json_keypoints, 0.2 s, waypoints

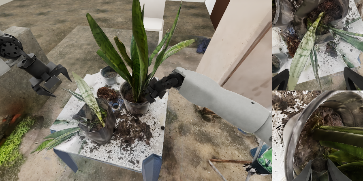R 625 8 163, 19 57 -80, 49 65 58, 22. L 522 373 331, 7 -32 -94, -74 61 -27, 84. Base. Camera 157 60 743, 65 1 -76, 1 -100 0
{"right": {"points": [602.1, -60.1, 259.2, 614.9, -5.7, 150.9, 635.6, 21.8, 175.4]}, "left": {"points": [513.1, 412.1, 443.7, 483.3, 405.0, 316.6, 560.5, 341.5, 344.4]}, "base": [0.0, 0.0, 0.000]}

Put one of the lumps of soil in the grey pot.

{"right": {"points": [604.0, -56.8, 256.0, 617.7, -1.5, 148.4, 637.9, 25.4, 172.8]}, "left": {"points": [513.0, 412.1, 444.0, 482.7, 405.5, 316.8, 560.7, 341.4, 344.7]}, "base": [0.0, 0.0, -0.001]}
